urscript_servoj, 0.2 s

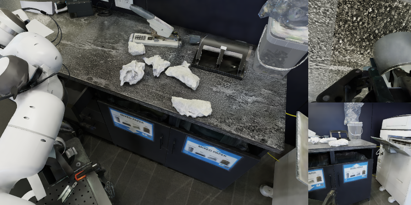R joints 43 77 74 -63 -97 115 60, 219 843 76, 32 38 -87, -76 64 0, 17. Camera 271 -220 749, 32 49 -81, 84 -54 1
servoj([0.7472, 1.3366, 1.2838, -1.1017, -1.6887, 1.9999, 1.0503])
rq_move(204)

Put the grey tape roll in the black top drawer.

servoj([0.5951, 1.2606, 1.3034, -1.3483, -1.6836, 1.9631, 1.2050])
rq_move(254)
